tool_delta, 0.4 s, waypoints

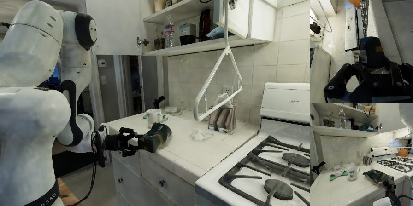R -77 322 664, 100 1 -6, -1 100 7, 56. Camera 356, -1 21 98, 100 6 0

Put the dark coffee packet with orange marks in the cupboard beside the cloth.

R500461499498500502460
